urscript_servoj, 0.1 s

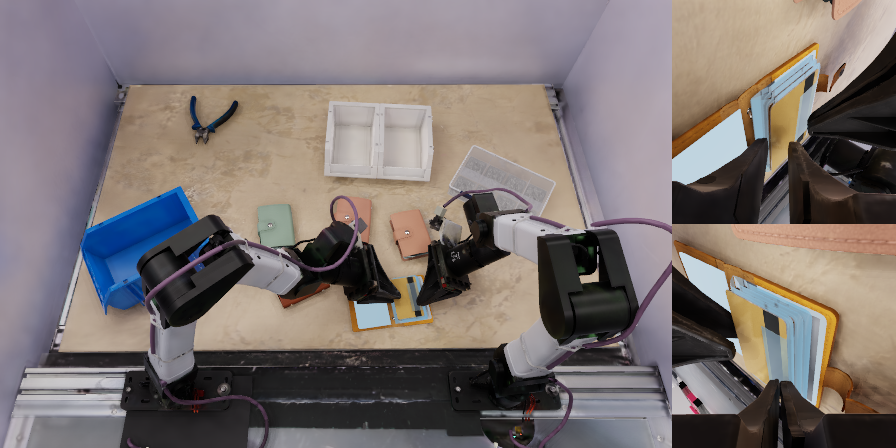R joints 7 92 41 -39 -42 1, 177 -165 29, -10 66 -74, 7 -74 -67, 0. L joints -53 110 46 24 21 -72, 185 -101 27, 13 -80 -59, 10 -58 81, 15. Camera -162 10 959, 48 0 -88, 0 -100 0
servoj([0.1216, 1.6095, 0.7154, -0.6827, -0.7388, 0.0172]) # right
rq_move(255) # right
servoj([-0.9251, 1.9168, 0.8060, 0.4243, 0.3752, -1.2582]) # left
rq_move(209) # left

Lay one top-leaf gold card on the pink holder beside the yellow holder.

servoj([0.1274, 1.6097, 0.7246, -0.6808, -0.7280, 0.0158]) # right
servoj([-0.9274, 1.9117, 0.8043, 0.4478, 0.3958, -1.2646]) # left
rq_move(207) # left
